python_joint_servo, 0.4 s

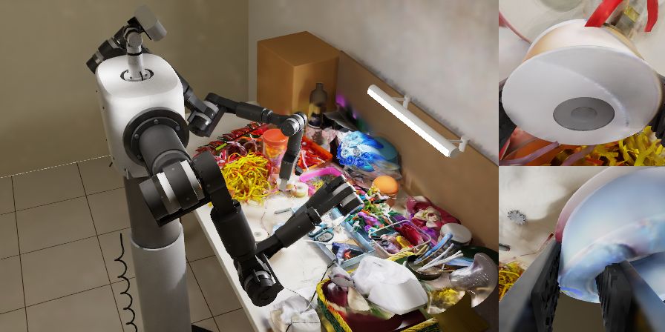R joints -73 88 92 -102 37 131 78, 397 -200 141, -26 44 -86, -86 -51 0, 19. L joints -128 -99 147 -62 -29 99 -14, 544 147 50, -11 8 -99, -64 -76 1, 68. Camera -253 -1453 1342, 31 77 -56, 93 -37 0
right.servo_j([-1.281, 1.529, 1.603, -1.784, 0.649, 2.281, 1.370])
right.gripper.move(0.019)
left.servo_j([-2.232, -1.734, 2.561, -1.083, -0.503, 1.728, -0.238])
left.gripper.move(0.068)

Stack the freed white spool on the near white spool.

right.gripper.move(0.006)
left.servo_j([-2.193, -1.813, 2.525, -1.179, -0.483, 1.859, -0.608])
left.gripper.move(0.055)
